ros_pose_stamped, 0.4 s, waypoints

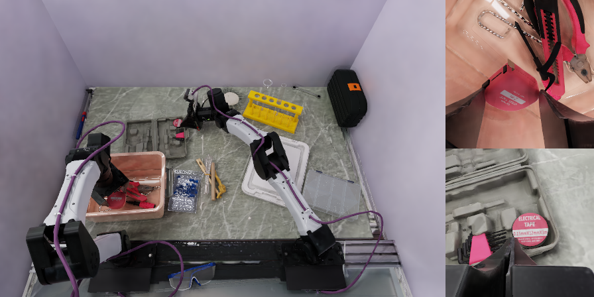R 515 147 38, 8 96 -28, 98 -12 -15, 0. L 172 342 110, 8 22 -97, 75 -66 -9, 60. Camera -166 9 965, 52 -3 -86, -2 -100 2
right_pose: {position: {x: 0.5150, y: 0.1467, z: 0.0381}, orientation: {x: -0.628, y: -0.494, z: -0.409, w: 0.440}}
right_gripper: {position: 0.0000}
left_pose: {position: {x: 0.1718, y: 0.3420, z: 0.1105}, orientation: {x: -0.907, y: -0.404, z: -0.082, w: 0.086}}
left_gripper: {position: 0.0604}

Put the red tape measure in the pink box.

right_pose: {position: {x: 0.5211, y: 0.1469, z: 0.0681}, orientation: {x: -0.615, y: -0.497, z: -0.431, w: 0.435}}
left_pose: {position: {x: 0.1839, y: 0.3478, z: 0.0745}, orientation: {x: -0.906, y: -0.399, z: -0.107, w: 0.089}}
left_gripper: {position: 0.0193}
